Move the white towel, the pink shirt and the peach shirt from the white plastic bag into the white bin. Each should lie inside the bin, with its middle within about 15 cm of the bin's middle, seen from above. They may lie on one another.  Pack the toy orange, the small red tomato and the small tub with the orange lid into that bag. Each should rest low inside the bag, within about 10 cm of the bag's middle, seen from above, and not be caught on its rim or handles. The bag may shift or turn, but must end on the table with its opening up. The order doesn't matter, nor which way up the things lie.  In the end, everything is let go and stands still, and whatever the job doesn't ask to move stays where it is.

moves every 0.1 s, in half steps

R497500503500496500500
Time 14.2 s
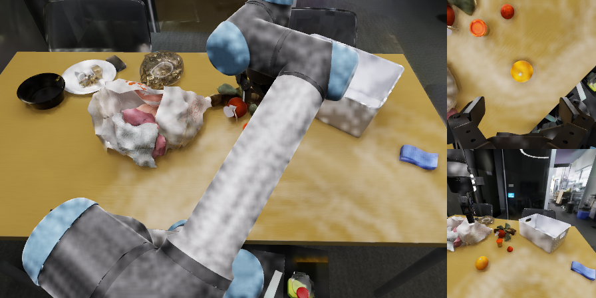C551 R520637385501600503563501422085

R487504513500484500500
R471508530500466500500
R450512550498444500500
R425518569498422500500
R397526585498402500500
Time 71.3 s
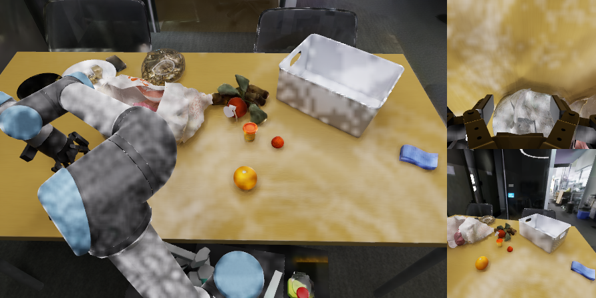C551 R395698385551586497505501600066

R508508502
R508508502
R506506501
R506506501
R506506501
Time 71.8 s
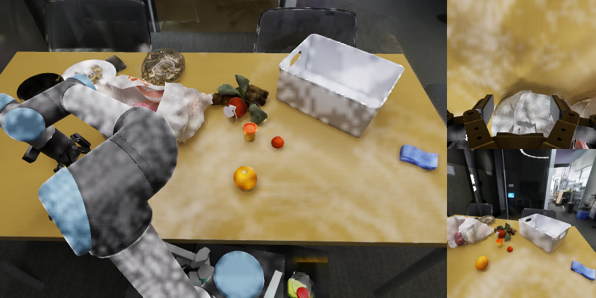C551 R396699385551586497505501600066

R505506503
R505506503
R505504503
R506504501
R506504501
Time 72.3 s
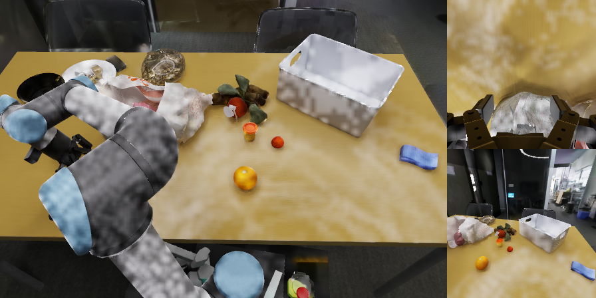C551 R397700385551586497505501600066

R506504501
R506504501
R503504503
R503502503
hold
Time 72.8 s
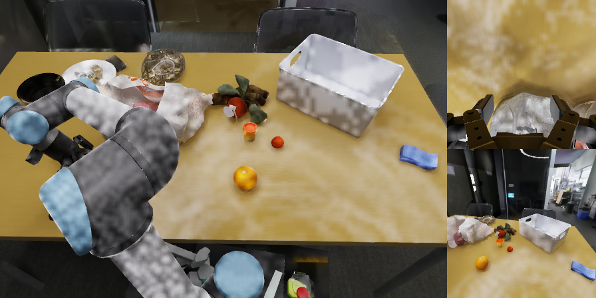C551 R397701385551586497505501600066

hold
hold
hold
hold
hold
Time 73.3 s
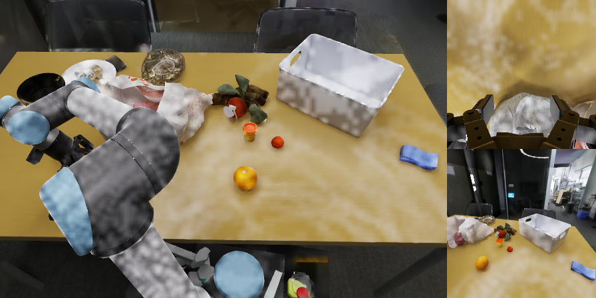C551 R398701385550586497505500600066

R500500500500500500460
R498500500500500500460
R498500500500500500460
hold
R498500500500500500460
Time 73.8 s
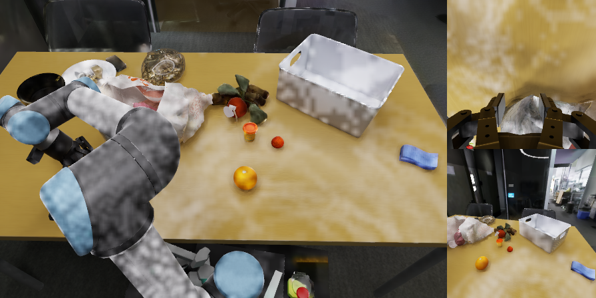C551 R398701385550587497505500600040

R498500500500500500460
R500500500500500500461
R500500500500500500461
R500500500500500500461
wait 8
R500500500500500500514
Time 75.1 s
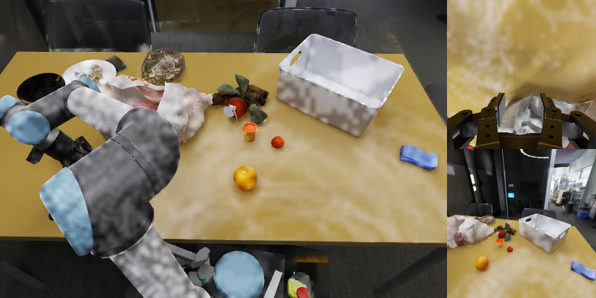C551 R398701385550587497505500600039

R500500500500500500513
R500500500500500500513
R500500500500500500513
R500500500500500500513
hold
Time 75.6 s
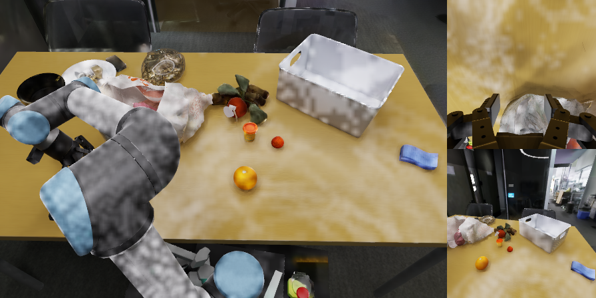C551 R398701385550587497505500600052

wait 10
R496500499
R494500501
R492500500
R492500500
R492502498
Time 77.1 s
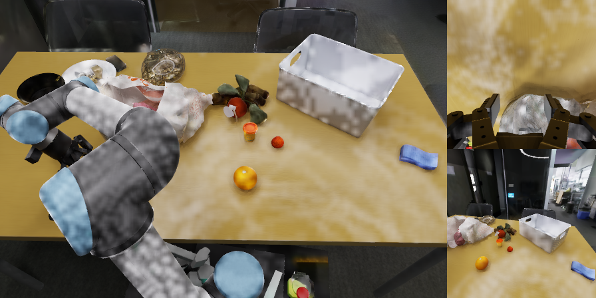C551 R397701385550587498505500600052

R492502498
R492502498
R492502498
R492502498
R492502498
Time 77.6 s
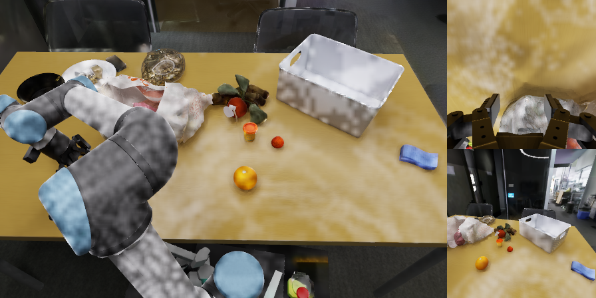C551 R396700386550587498505499600052

R492502498
R492502498
R492502498
R495502497
R497504497
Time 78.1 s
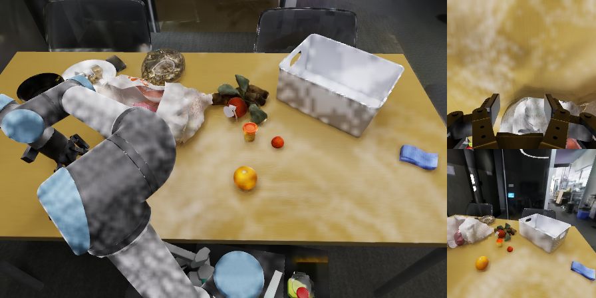C551 R394700386550587498505499600052

R498504498
R500504498498500498460
R500504498498500500460
R500502498498500500460
hold
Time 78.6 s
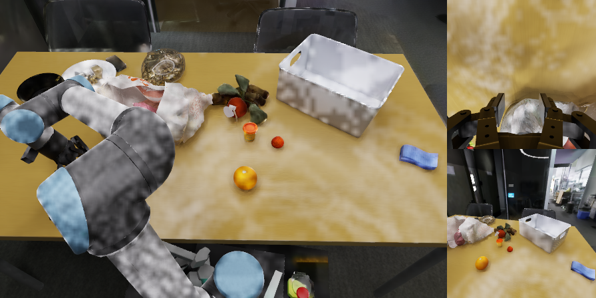C551 R394701385550587497505500600034

R500500500500500500460
R500500500500500500473
R500500500500500500480
R500500500500500500480
R500500500500500500480
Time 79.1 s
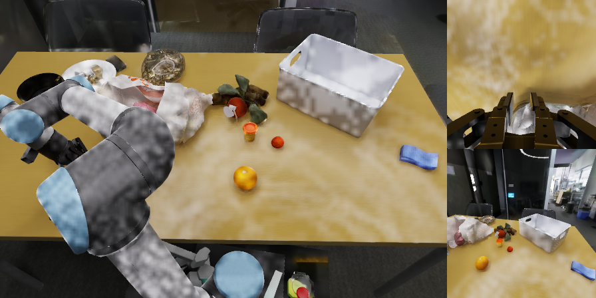C551 R394701385550587497505500600020

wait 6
R500500500
hold
R500500500
R500500500
hold
hold
hold
R500490500503502503490
R498464498510508510490
R498426491518516522490
R498378483528528539490
R500332473537538553490
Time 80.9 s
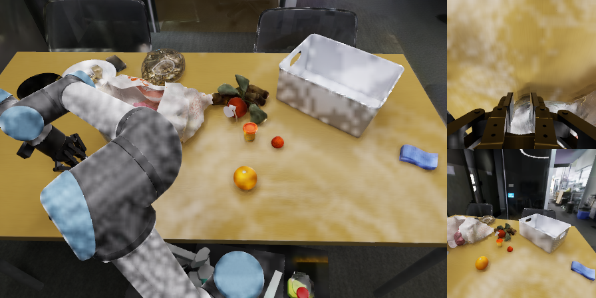C551 R394693384543590500511495599020

R507292461544548569490
R516258446548554580490
R516306454536542566490
R525292442537544572490
R535284428536544578490
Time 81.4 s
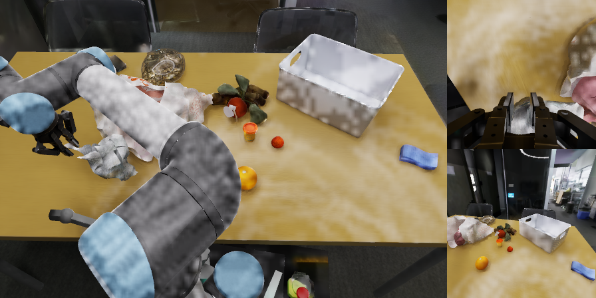C551 R395662378511599513538483591020

R544266412536546586490
R539314425529536570490
R548316416527534572490
R550326413525530569490
R556334408523528569490
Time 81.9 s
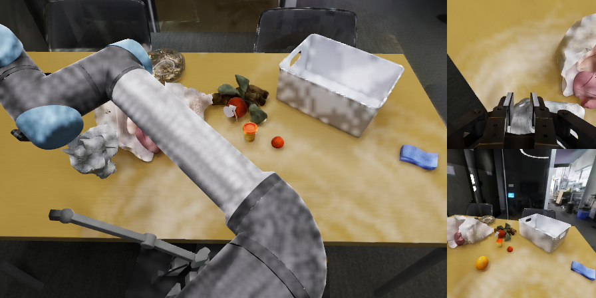C551 R401633365478593530561489579020

R552352413518524564490
R544386430515518551490
R531424452509512533490
R519456471506508520490
R509476486504504511490
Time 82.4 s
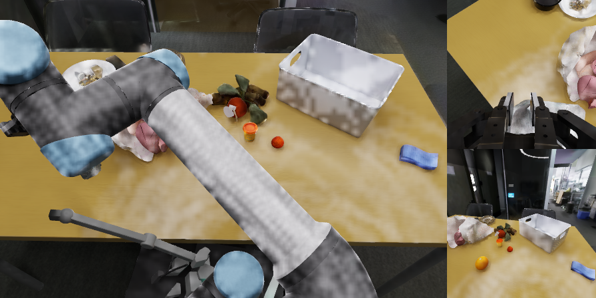C551 R407617356460583539569499573020

R506488493503502507490
R503494497
R502496498
hold
hold
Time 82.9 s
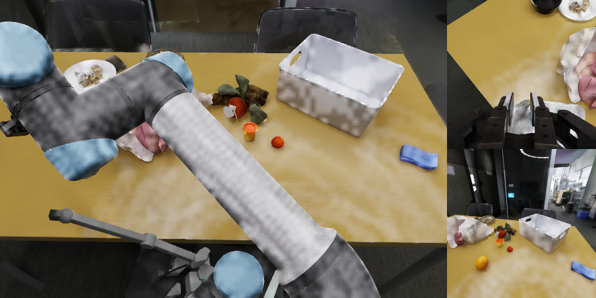C551 R408616355459582540569500572020

hold
hold
R498500508
R501498525498502498490
R504494554499502496490
R508488592497504493490
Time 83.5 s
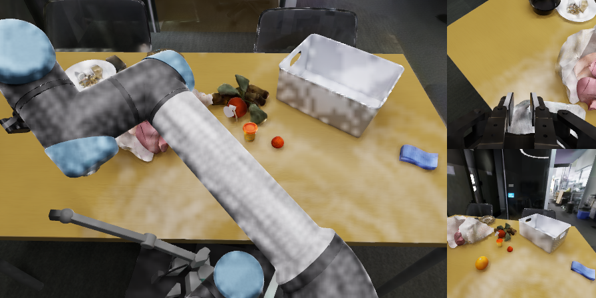C551 R408616358459582540570500572020

R519484633496506491490
R532480675494508488490
R552478715492510488490
R579478749492512488490
R570484700494510490490
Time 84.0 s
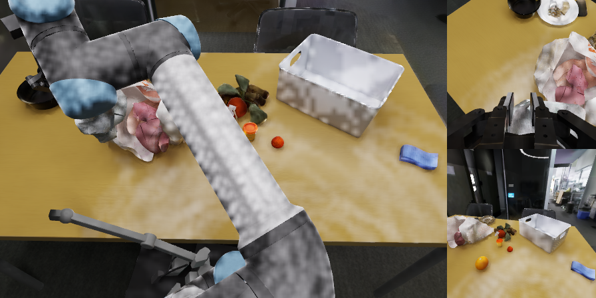C551 R413613385465585540573498568020

R595486722492510490490
R630488742492510492490
R611492697493508494490
R652494725493510494490
R621496665495508497490
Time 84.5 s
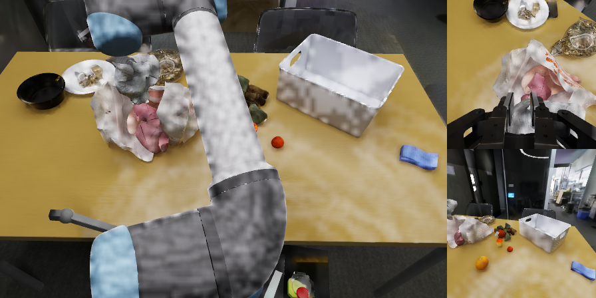C551 R430611418470587539576497564020

R669498696493510496490
R723502720492512498490
R691502680494510499490
R749506697494512501490
R692508642496510501490
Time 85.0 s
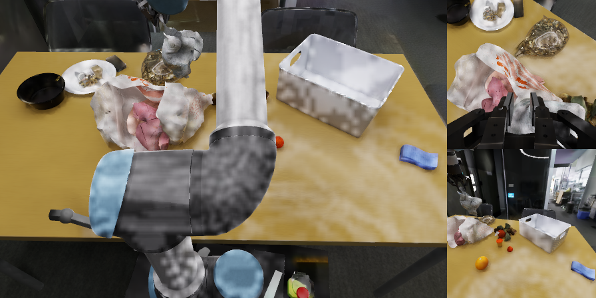C551 R458610447473588539580498560020

R752512655497512503490
R696512614497508503490
R763516625499512504490
R705514591499508504490
R774520596501512504490
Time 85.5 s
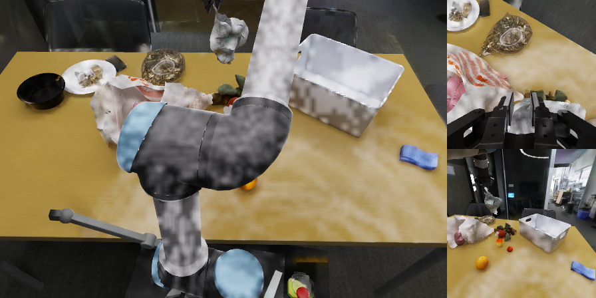C551 R492612466474588540583500555020

R712516568499508504490
R778522569501512504490
R717518547501508504490
R778526540503512505490
R714522526503508505490
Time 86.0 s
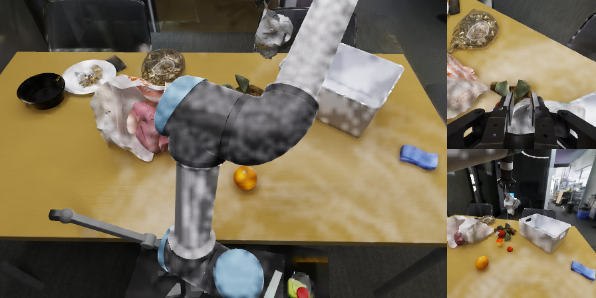C551 R529614476474587543586501550020

R769528515505512505490
R705522507503508505490
R754528494505510505490
R784532476507512504490
R733528475505510503490
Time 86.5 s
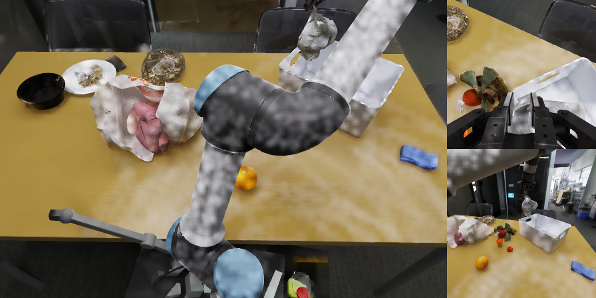C551 R567617476475585547589501546020

R747530459505512503490
R739532447507512504490
R731532441507512504490
R704530441506510501490
R657524451506508501490
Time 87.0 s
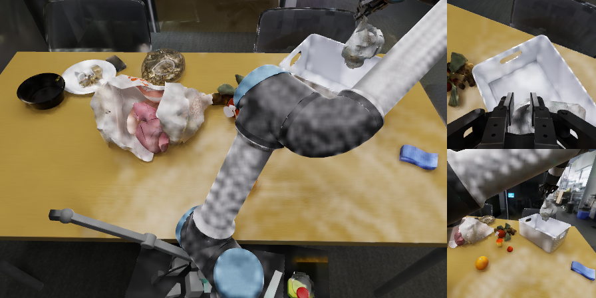C551 R602621469478583552592500540020

R602518466
R558512480
R529508490
R513506495
R504506499
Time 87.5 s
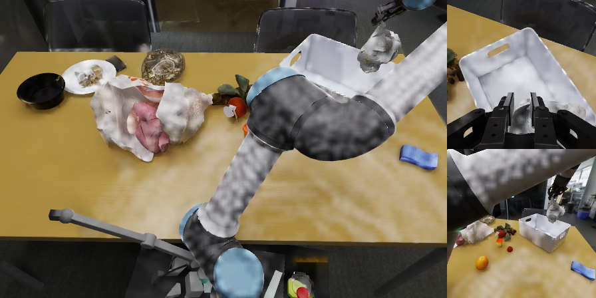C551 R611623466479582554592499538020

R502506498
R500504500
hold
hold
hold
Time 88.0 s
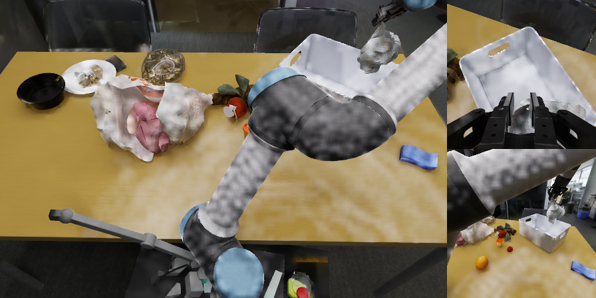C551 R612623466478582553592500538019

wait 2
R499516506494498499490
R498556518483494494490
R496616534468490487490
R491678549450484478490
R486730560435478469490
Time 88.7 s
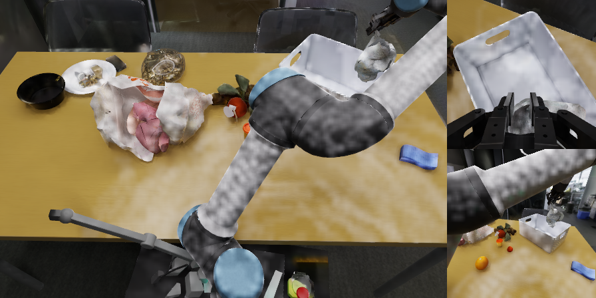C551 R611635469480588542591501542019

R481760567427472461490
R484706554442476466490
R480702553440474464490
R476686550445472463490
R477672548447474461490
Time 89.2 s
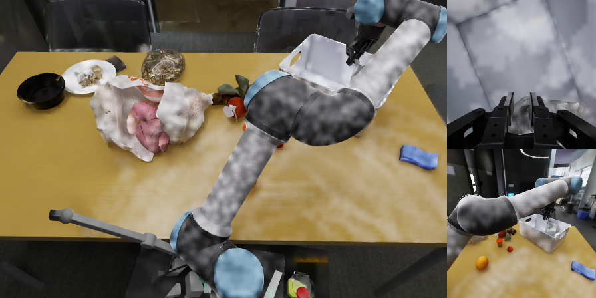C551 R608668477493599508585501553019

R479638540458478468490
R486592528470484477490
R492554519483490486490
R497526512492494492490
R499512506497498495490
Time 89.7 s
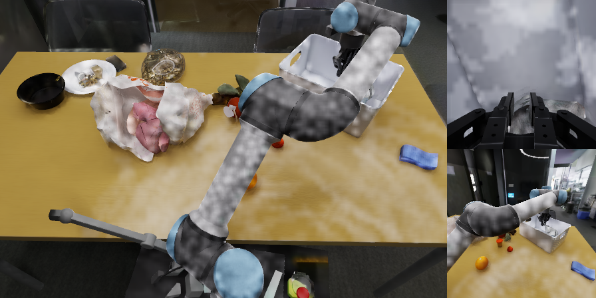C551 R606682481504600493580501560019

R499506504
hold
hold
R502500502500500498540
R502500500500500500540
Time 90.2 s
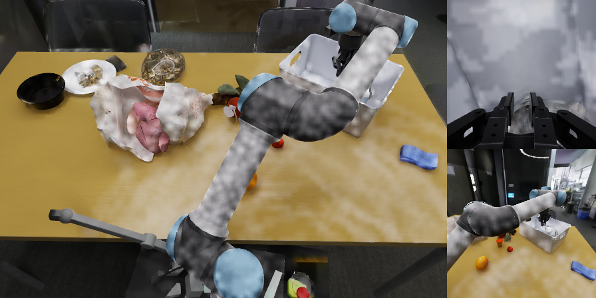C551 R606683481505600493580500560019

R500498500500500500540
R500498500500500500540
R500500500500500500540
R500500500500500500535
R500498500500500500521
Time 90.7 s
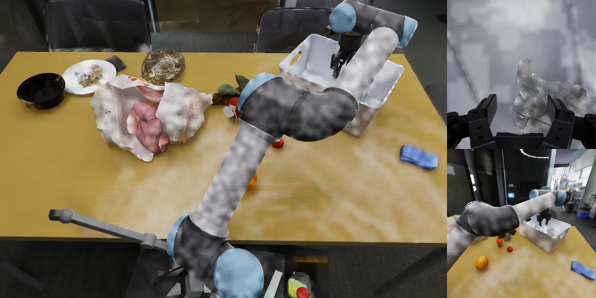C551 R606683481505600493580500560061

R500498500500500500516
R500500500500500500511
hold
hold
hold
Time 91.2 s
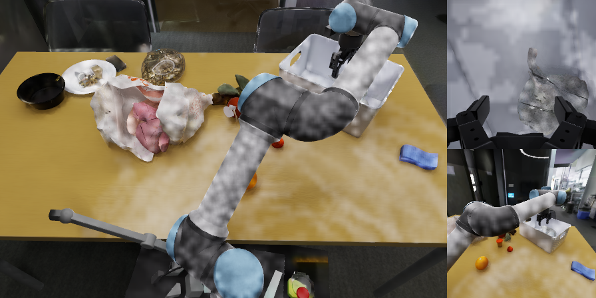C551 R606683482505600493580500560075

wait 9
R500476500503500503500
R500430502512500509500
R500406500516500512500
R500416500514500511500
R500436500510500508500
R500462498507500506500
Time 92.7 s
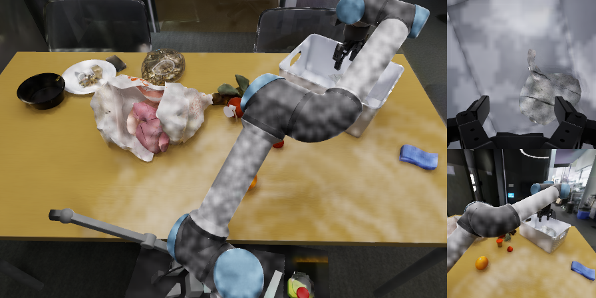C551 R606673482501600498580501560075

R500480498
R502488498
R502492498
R502492500
R502494500
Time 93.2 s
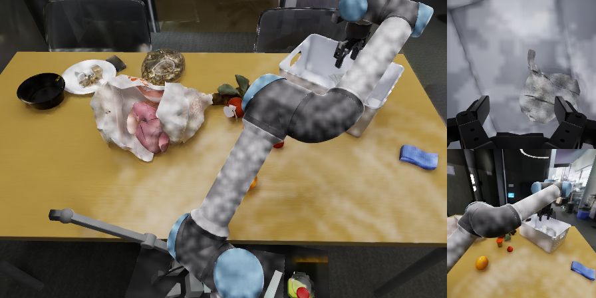C551 R606672482499600500580501560075

R500496500
hold
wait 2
R489500504
R456496515498502498500
R405488530
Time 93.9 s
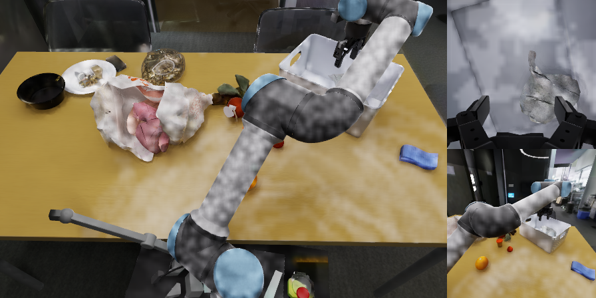C551 R604671482499600499580501560075

R342480544499506496500
R277470554499508496500
R215464557499510494500
R263470543499508494500
R222466534499508494500
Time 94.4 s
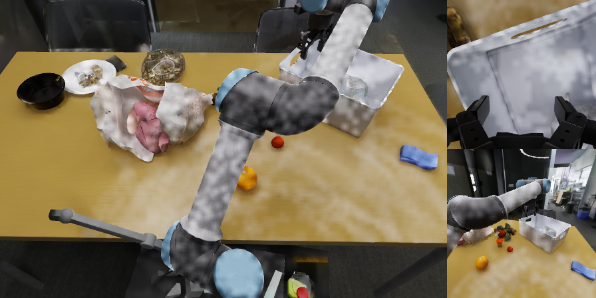C551 R572668489501600498582500557075

R292474521499506494500
R238470509499508494500
R299476502501506494500
R235472485501510494500
R294478484501508494500
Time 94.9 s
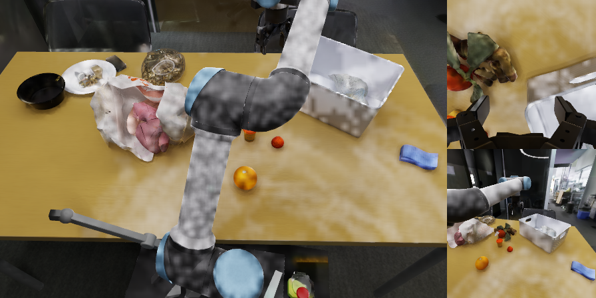C551 R541664491504600497584498554075

R232476460503510495500
R292480466503506495500
R234478436504508493500
R295482446503506495500
R243480413504510493500
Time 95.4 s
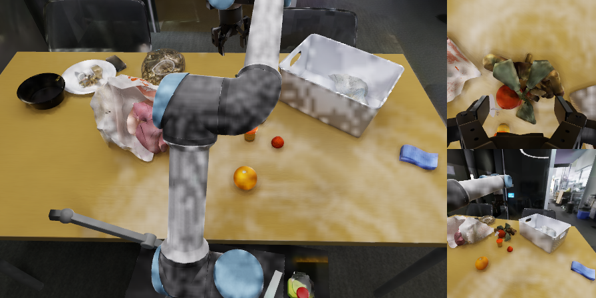C551 R501661484507600498586495550075

R305484429503508495500
R259484395506510493500
R318488416505508495500
R281488381507508495500
R260490347508510494500
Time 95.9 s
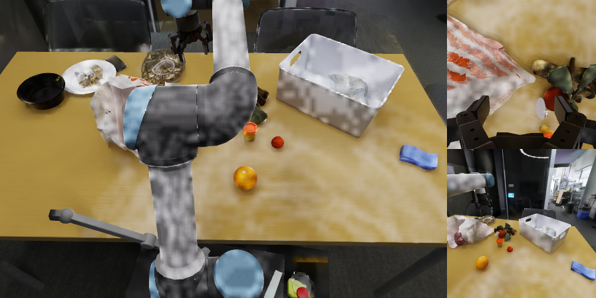C551 R469659470509600499588492546075

R305492372507508495500
R297494346507510495500
R307496336509510496500
R314496323509510496500
R332498327509508496500
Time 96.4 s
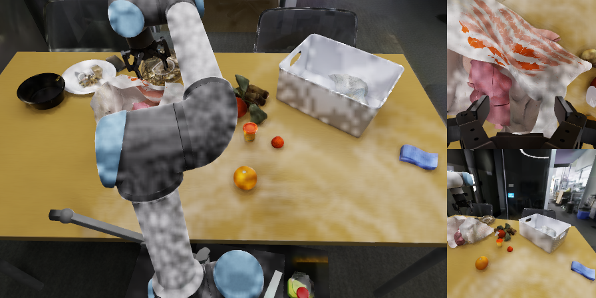C551 R438659447512599502590488541075

R362500346509508498500
R401500383507506497500
R438500422504504499500
R465500455
R482500478
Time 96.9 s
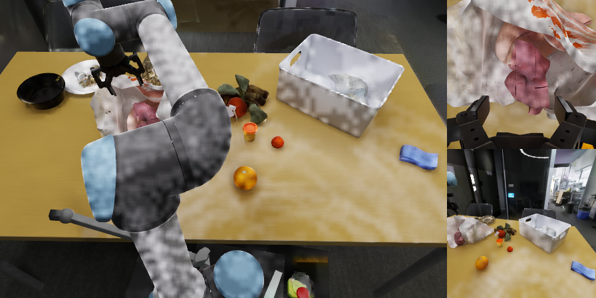C551 R424659431513599504591486539075

R492498490
R495498497
hold
hold
hold
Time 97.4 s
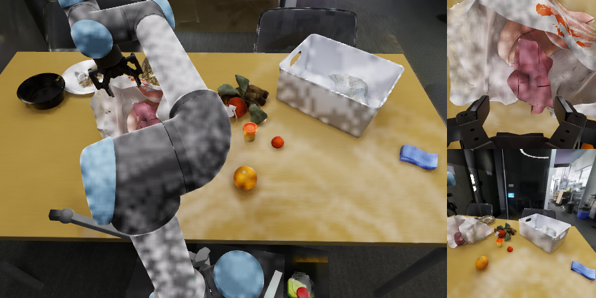C551 R423659430513599505591486538075

hold
hold
R502500500500500500510
R502500500500500500510
R502500500500500500510
R502500500500500500510
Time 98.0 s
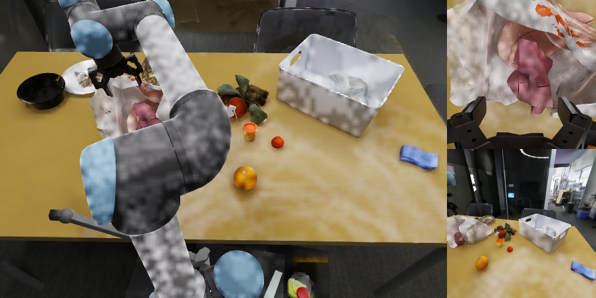C551 R423658430513599505591486538082

hold
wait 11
R503520507
R512568519
R525632534
R542696542
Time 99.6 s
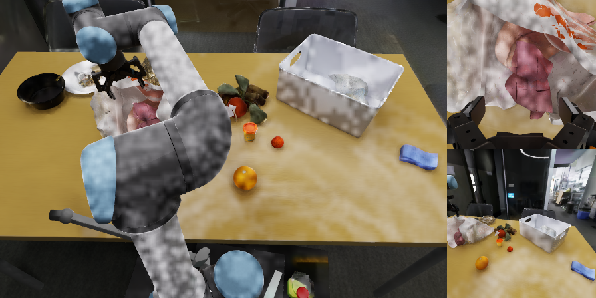C551 R424665432513599505591486538085

R557736539
R549694527
R550684515
R542646505
R531604501
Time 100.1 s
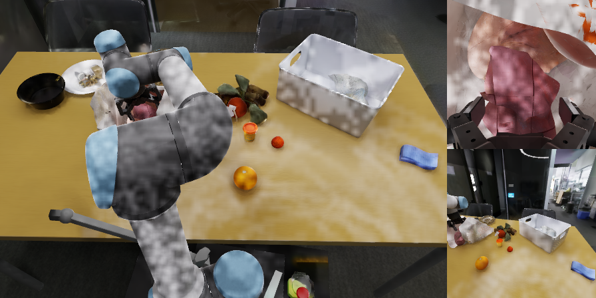C551 R432693436513599505591486538085

R521568499
R513540499
R506524499
R502516498
R500508500
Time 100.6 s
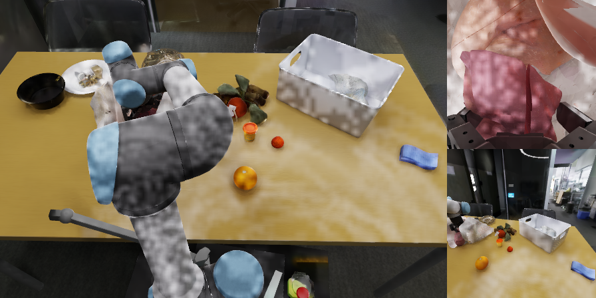C551 R434700436513599506591486538085

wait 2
R498498500
R496496499
R496496499
R496494499
R498494500
R498494500
R498494500
R496494499500498500465
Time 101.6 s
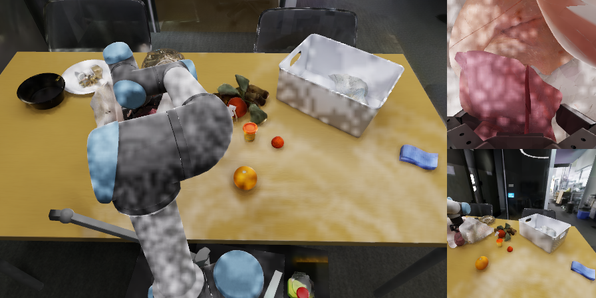C551 R434701436513599505591486538085

R496494499500498500465
R498496500500498500465
R498496500
R498498498500500500477
R498498498500500500490
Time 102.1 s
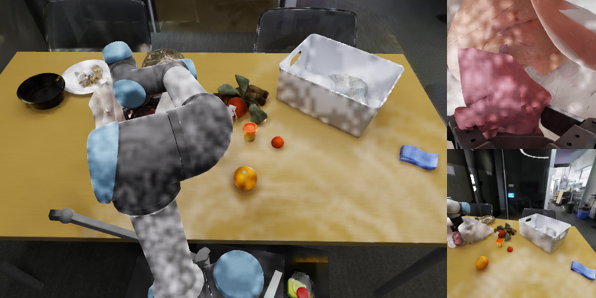C551 R434700436513599505591486539050

hold
hold
hold
hold
hold
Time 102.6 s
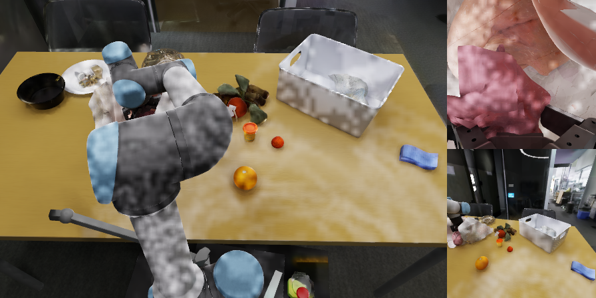C551 R434700436513599505591486539050

hold
hold
hold
hold
hold
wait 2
